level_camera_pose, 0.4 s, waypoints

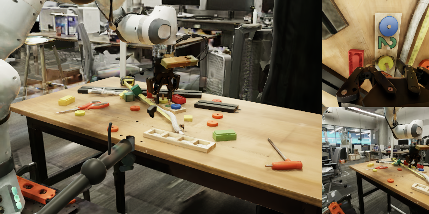R 11 415 1388, 0 100 0, -82 0 -57, 50. Camera 437, 0 30 95, 100 0 0
R503604597500600500418500443050

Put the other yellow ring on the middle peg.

R501591596500600500417500444050
